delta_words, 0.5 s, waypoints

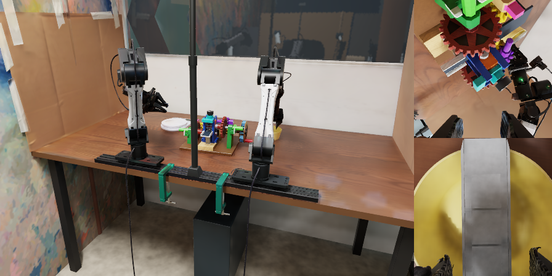R 323 500 1462, 7 90 42, 99 0 -15, 47. L -190 376 1344, 84 52 19, 20 -61 77, 29. Camera 575, 0 36 93, 100 0 0

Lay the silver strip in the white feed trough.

R left 2 down 10 near 9 tipnear 2 cw 1 tipleft 1 open 1 L right 0 tipaway 0 open 1
